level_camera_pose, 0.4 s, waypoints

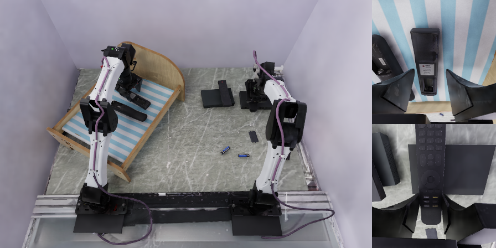R 341 893 658, 1 87 49, 100 0 -1, 39. L -235 838 646, -14 98 13, 55 -4 84, 60. Camera 958, 1 86 50, 100 -2 0
R585723414501587549600500499039 L441710412486598513555496584060

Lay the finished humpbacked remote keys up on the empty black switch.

R585725415501587549600500498000 L442711411486598510556499583060
